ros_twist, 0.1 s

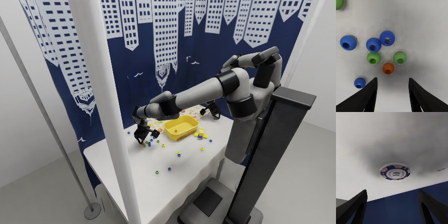R 286 -309 38, -34 -36 -87, 73 -69 0, 65. L 479 291 42, 9 6 -99, -45 89 1, 40. Camera -187 735 772, 59 -60 -55, -72 -70 0

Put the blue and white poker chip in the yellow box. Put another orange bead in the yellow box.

right_twist: {linear: {x: 0.000, y: 0.000, z: 0.000}, angular: {x: 0.00, y: 0.00, z: 0.00}}
right_gripper: {position: 0.066}
left_twist: {linear: {x: 0.000, y: -0.006, z: -0.001}, angular: {x: 0.00, y: 0.00, z: 0.00}}
left_gripper: {position: 0.041}
